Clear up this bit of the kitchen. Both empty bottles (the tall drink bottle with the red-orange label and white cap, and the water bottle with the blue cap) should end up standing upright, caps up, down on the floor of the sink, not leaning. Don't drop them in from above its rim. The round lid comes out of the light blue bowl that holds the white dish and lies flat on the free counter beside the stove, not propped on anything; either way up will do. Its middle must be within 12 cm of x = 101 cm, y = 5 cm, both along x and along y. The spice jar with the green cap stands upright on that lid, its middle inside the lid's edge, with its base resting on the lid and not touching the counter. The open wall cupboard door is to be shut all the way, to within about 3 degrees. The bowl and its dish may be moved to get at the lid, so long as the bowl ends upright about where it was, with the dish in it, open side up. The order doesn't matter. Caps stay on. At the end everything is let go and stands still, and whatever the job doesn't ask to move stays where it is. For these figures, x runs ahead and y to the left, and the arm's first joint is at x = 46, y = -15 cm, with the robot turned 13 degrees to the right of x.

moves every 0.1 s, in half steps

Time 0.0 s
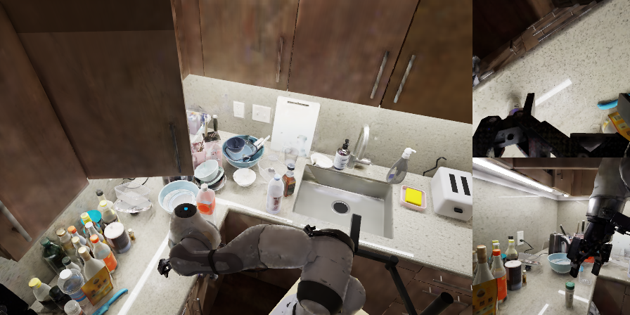C543 R442783394480598491424479439088e555684344

R495478505506500503460
R490456511511502506460
R481412522525504511460
R474376529534506517460
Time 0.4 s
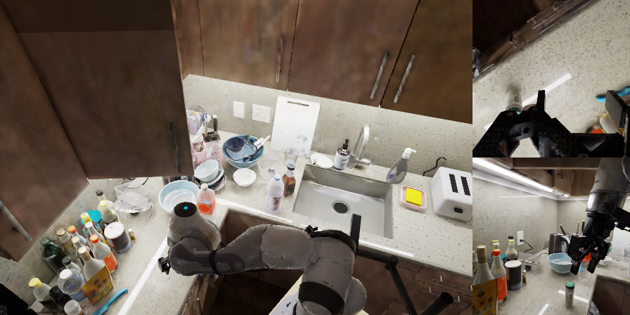C543 R441780395479598494424480438068e556684344

R469340532544506520460
R471322536547508523460
R470314542549510523460
R472314545551510525460
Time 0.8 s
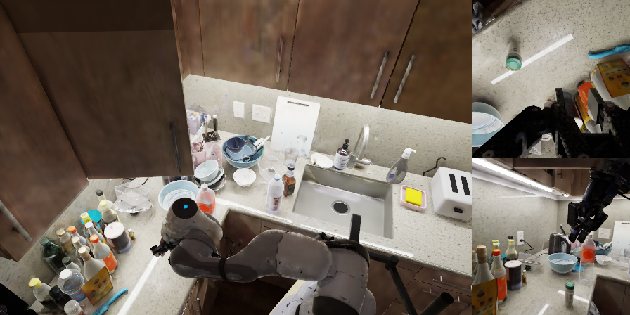C543 R435757399468593515425485436032e563685337

R469318548551510525469
R467320548551510523478
R467320548549510523487
R465318550549510523500
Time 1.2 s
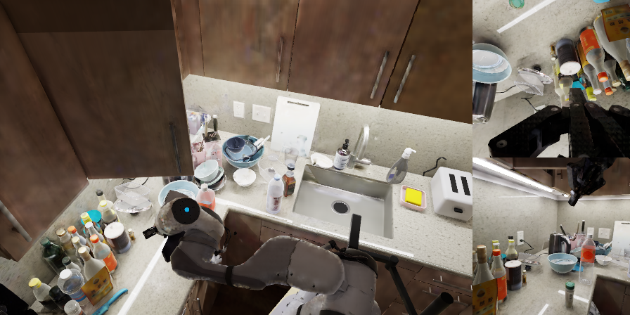C543 R430727406456580541424492436000e565687330

R463318549549510523500
R463316549549510523500
R464328558545510522500
R465338564542510520500
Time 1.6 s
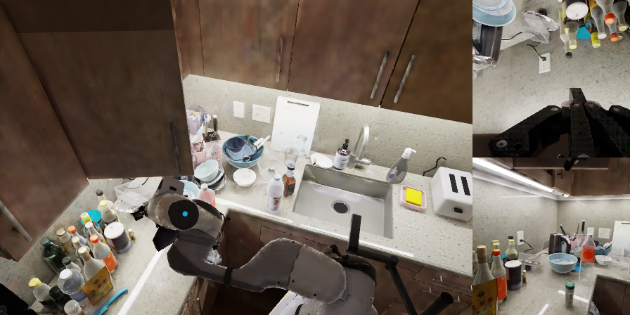C543 R425701412450562560422498437000e563687327

R473374581528508514500
R475406593517504508500
R475440593508502503500
R476460588
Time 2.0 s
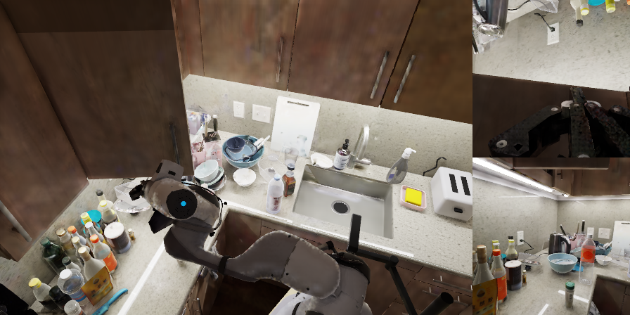C543 R424689421449554567420499440000e559687329

R480474574
R483480562
R486482555
R489484553
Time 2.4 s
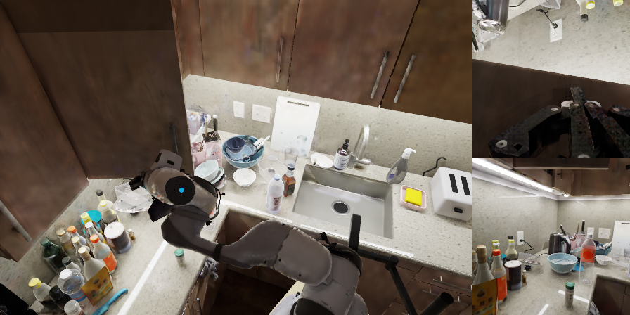C543 R422688431449554567420499440000e555685334

R488484555
R490484559504496499500
R483484578504490499500
R477486596504482501500
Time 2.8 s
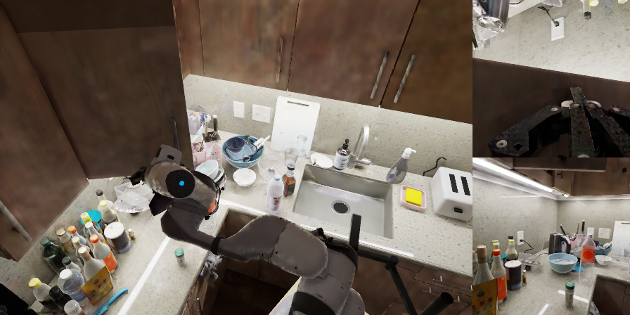C543 R421688436448554566421499439000e553685338

R465484608504480501500
R456486615504480501500
R444486613504480501500
R437486608502482500500
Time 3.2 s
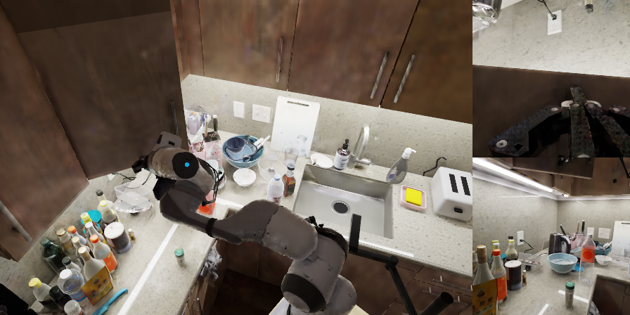C543 R417687449443554562426500432000e548684348

R427486603502482500500
R422486596502482500500
R415486589502482502500
R410486582502484502500
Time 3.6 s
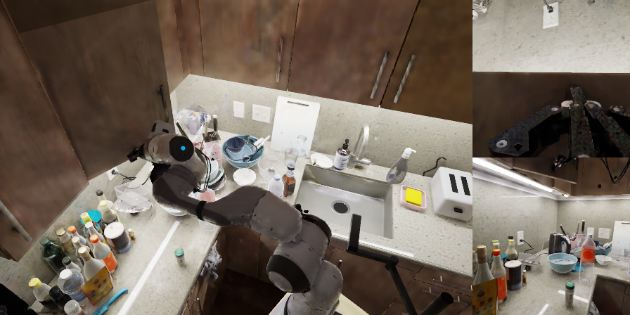C543 R408687461439554558431500428000e540686359

R409486572502488502500
R410486564502490502500
R422488550502494500500
R434488539
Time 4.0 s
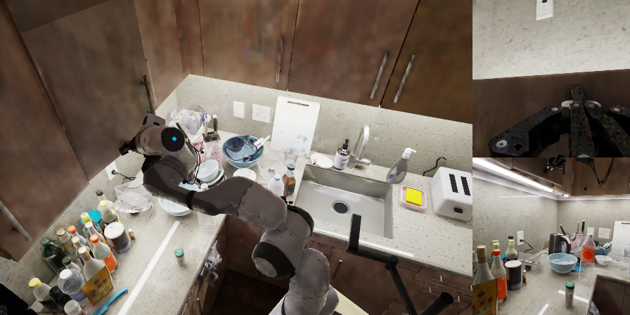C543 R399687468436553556433499425000e532690369

R450488529
R462488523
R477488519
R486488514
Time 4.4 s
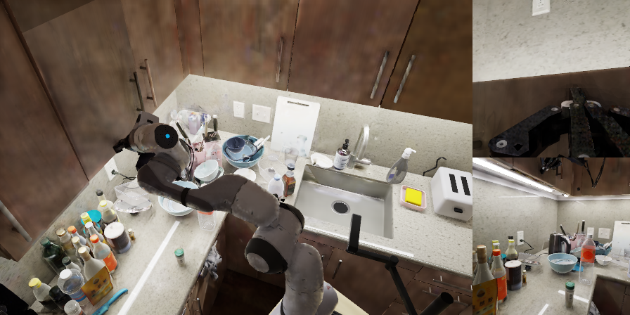C543 R393687471435553555435499424000e527693374

R492490511
R497492510
R497494510
R499494510
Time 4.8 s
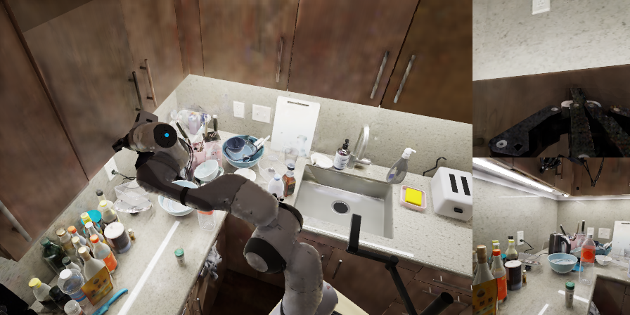C543 R393686471436553555435499424000e526693375

R497496510
R497496508
R497498506
R497500504
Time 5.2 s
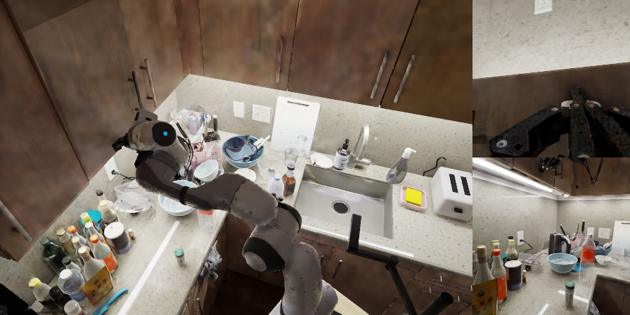C543 R393686472437554556434500425000e526694375

R497500504
R498500502
R515508496498500498500
R534514489495502495500
R569530479487504490500
R603548468482506483500
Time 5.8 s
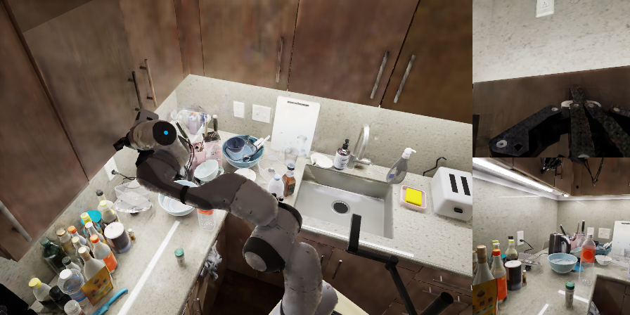C543 R395687472438556555433499426000e527693374

R639570461475508476540
R663588458472510472540
R672608467468510469540
R669624477468510469540
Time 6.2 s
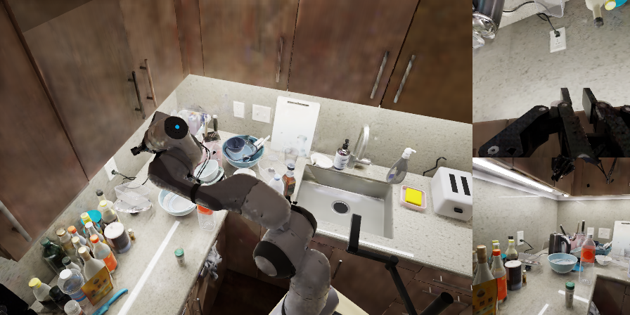C543 R413697472448570550429498430024e534689369

R659638490468510469540
R645644500468510469538
R636646507466510471530
R630644510465508473521
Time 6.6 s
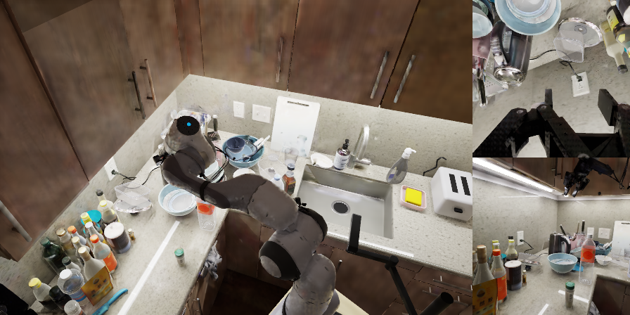C543 R432717476464584541424498435058e538688367

R626638511465508473513
R621636513467508475500
R615634516467508475500
R611632515467508477500
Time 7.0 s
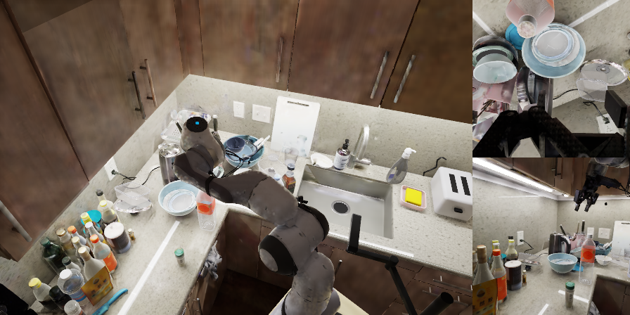C543 R447734481477592531420500440066e539688369

R599618514469506480500
R587604510472506482500
R564576501478502487500
R549552495483502492500
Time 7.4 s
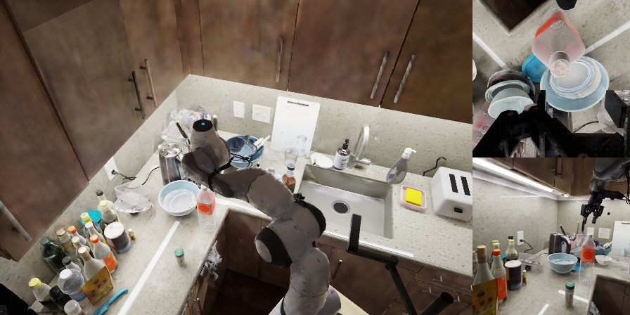C543 R460751485489598519417501444066e538690375

R530526490488500496500
R520508487492498499500
R514500484494496499500
R512496484
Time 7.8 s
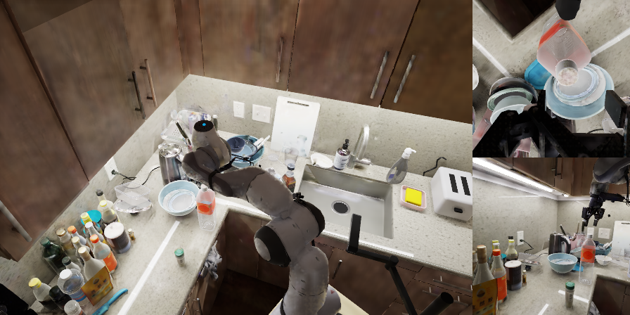C543 R462755486491598516416501445066e537691377

R510498485
R510498485
R510498487
R506498489
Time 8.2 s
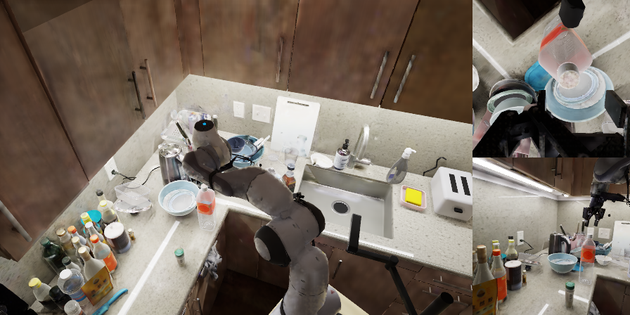C543 R464755485492599515417501444066e537691377

R504496488
R501496490
R501498490
R501500492
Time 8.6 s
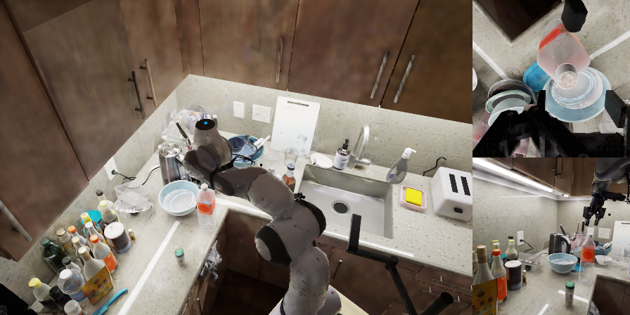C543 R464754485491599514417500444066e538691376

R501504494
R503506496
R502506498
R502504500
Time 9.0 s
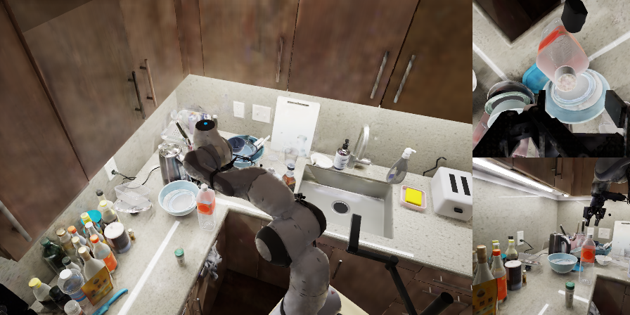C543 R464754484491599513418500443066e538690376

hold
hold
hold
hold
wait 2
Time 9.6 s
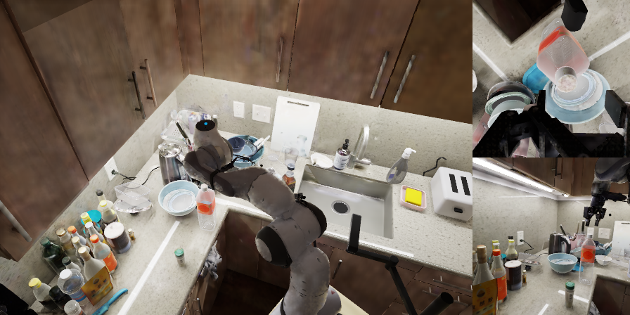C543 R464754484491599513418500443066e538690376

hold
hold
hold
hold
R499522504
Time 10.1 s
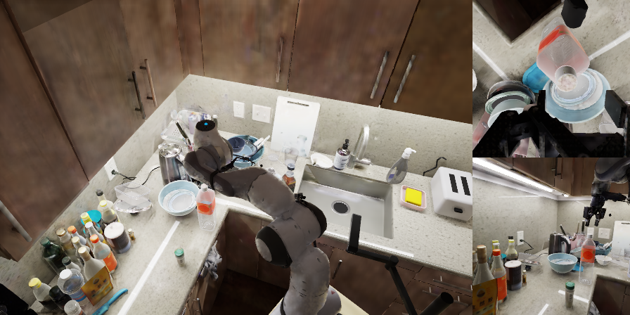C543 R464754484491599514418500443066e538690376

R499546508
R498572512500502500500
R498588514
R498576516
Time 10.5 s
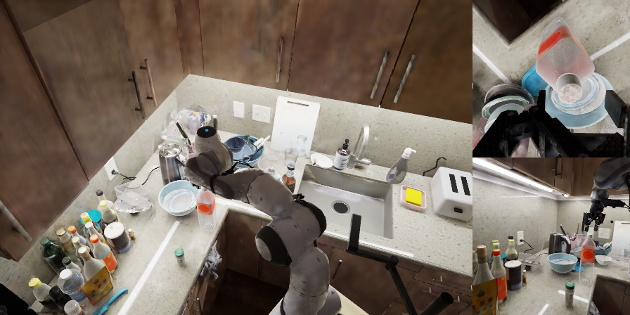C543 R464763485490599514417500444066e538690376

R498560514
R498536512
R496522512
R497510510500502500484
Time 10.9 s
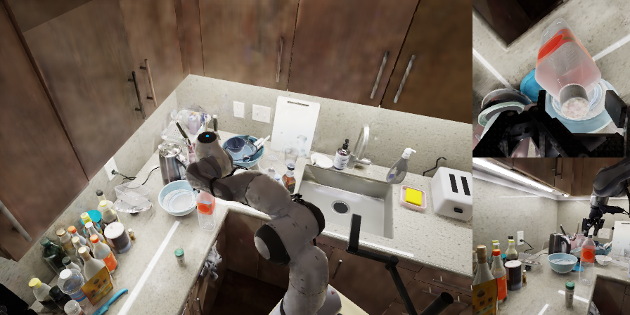C543 R464769485490599514417500444065e537691378

R497506510500502500484
R497506510500502500486
R497506510500502500495
R497506508
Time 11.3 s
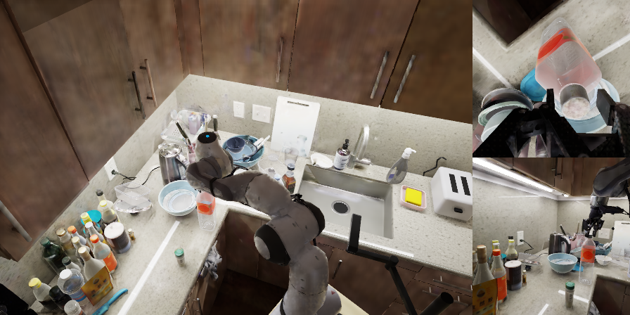C543 R464769485490599514417500444050e537691378

R497506508
R497504506
R495502505
R495498503
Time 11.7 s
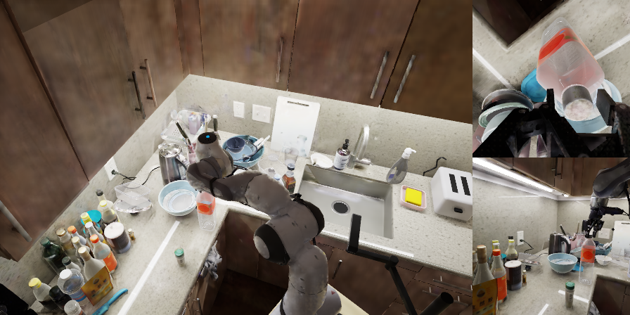C543 R464770486490599514417499444050e537691378

R495496503
R495494503
R496496501500500498460
R498498502500500498460
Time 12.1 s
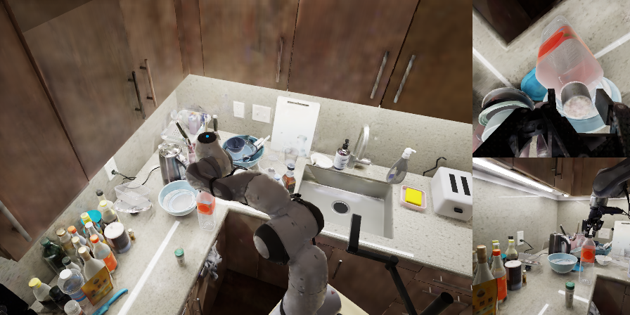C543 R463770486490598514417499445048e537691378

R500500500500500498460
R504500501500500498462
R504500499500500498467
R504500499500500498467
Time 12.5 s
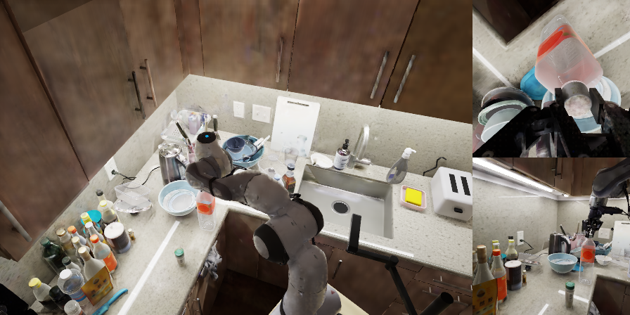C543 R463770487490598514417499445033e537692379

R504500499500500498467
R504500499
R504500499
R504500499
R504500499
hold
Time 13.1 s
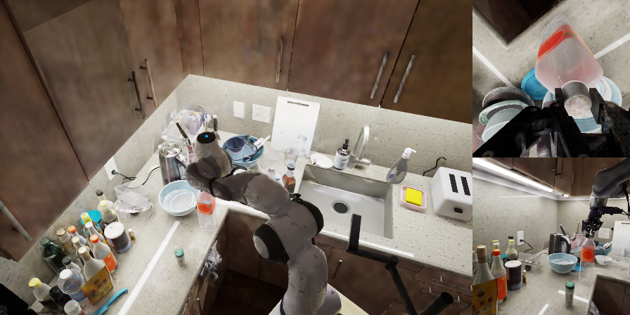C543 R463770487490598515417500445033e537692378

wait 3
R502478498
R502456498
R533434494500506500490
R562418492500510502490
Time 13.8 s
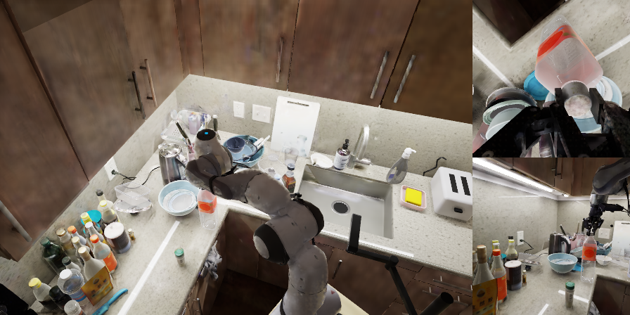C543 R465766487492599514416501446033e538691377

R611434483502520502490
R647454474501526504490
R671478463501528504490
R680496452499530504490
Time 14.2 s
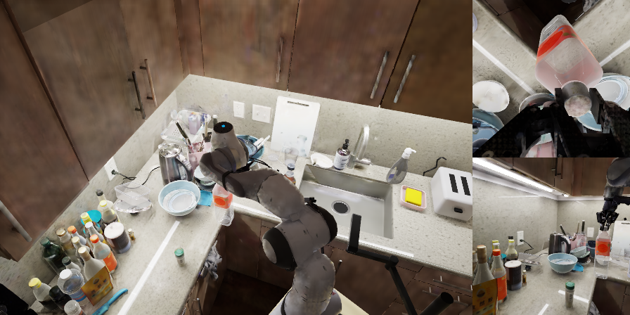C543 R483758487495599515411502455033e543688371

R677502446501530506490
R673502443501530506490
R669502447503530506490
R668502453505530507490
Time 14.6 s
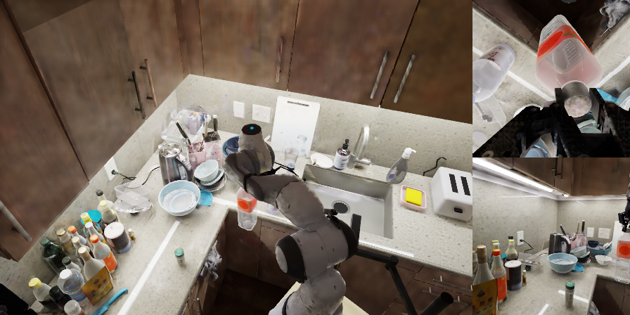C543 R511758482498599513405502469033e551685360

R667502462507530507490
R668502471507530505490
R668502485508528503490
R668502495508526503490
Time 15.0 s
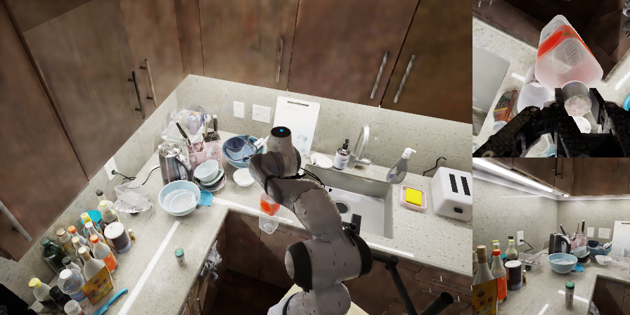C543 R541758479499599513401501488033e557684351

R666502509508526503490
R665502519508524503490
R663502533508522501490
R661500544508522501490
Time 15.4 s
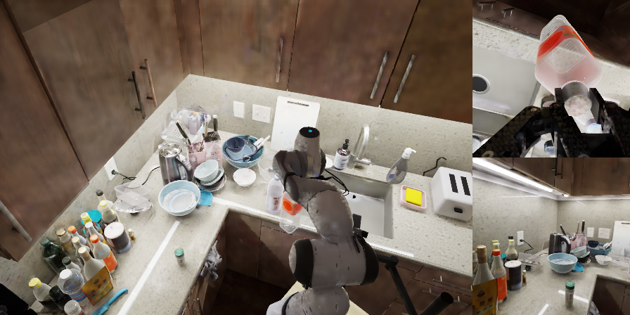C543 R567758479501599514400500504033e560684351

R659500562506520501490
R659498578506520499490
R659498593506520501490
R655500604506520501490
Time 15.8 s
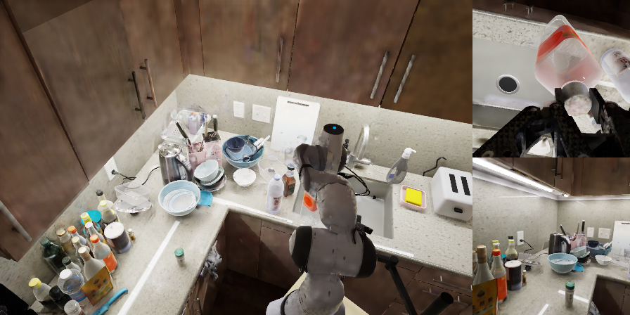C543 R592758486504599515402501518033e561685360

R654500610504518503490
R656500612504518501490
R656502612502518502490
R658502611502518502490
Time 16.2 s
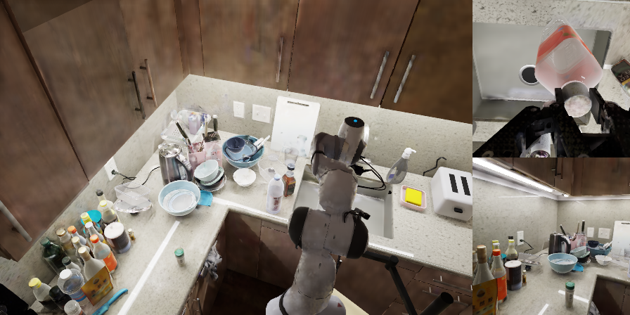C543 R616759497506599515405501530033e563690377

R651524606502516502490
R643546603502516500490
R613584586502510500490
R585612574502506500490
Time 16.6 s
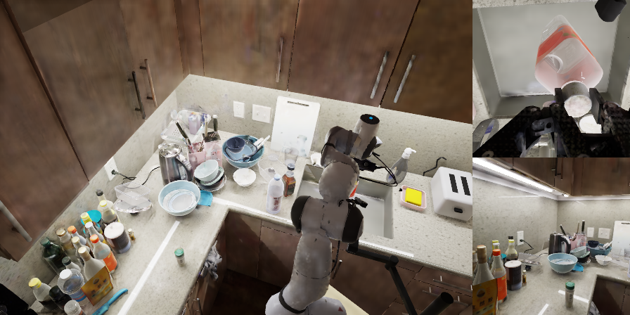C543 R635766507507599514408501540033e568699395

R551630555
R528634544506498501490
R514634532508498501490
R505634521510496503490
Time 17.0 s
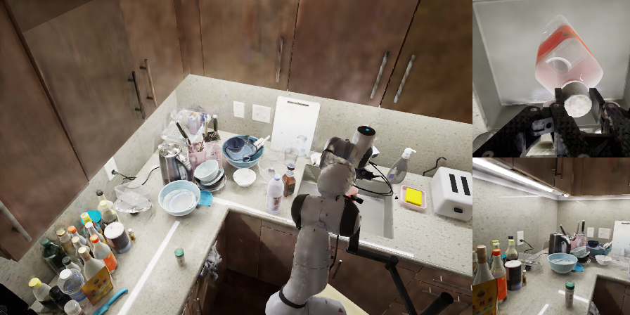C543 R640787512509599511409503541033e570707404

R500626512510496503490
R499616510509496505490
R499588508509496505490
R499564508509496505490
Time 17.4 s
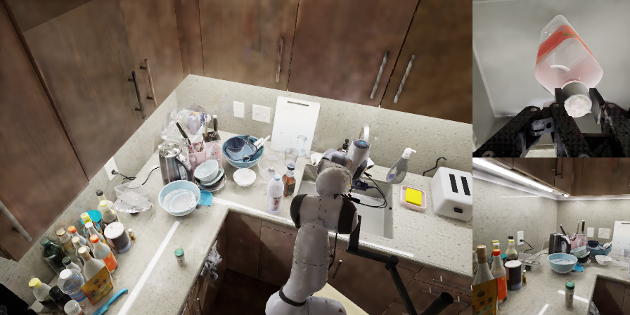C543 R640804512509599511409503541033e571711408

R501540508510496503490
R501524508512498504490
R499514508512498504490
R499508508509498505490
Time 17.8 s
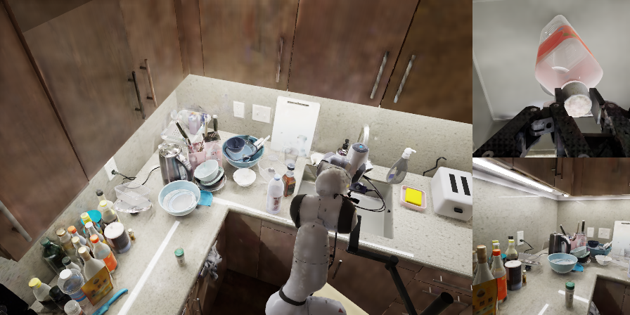C543 R640808512509599511409504541033e571712409

R499504508509496505490
R499502508509496505490
R499502508509496505490
R499502508509498505490
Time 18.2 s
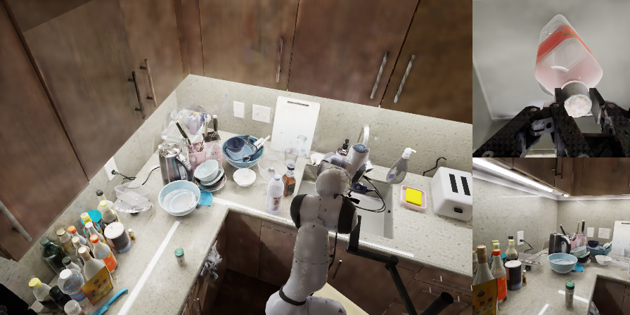C543 R641808513508599513408503540033e571712409

R499502506508498503490
R498502502506498503490
R494502499
R492502497
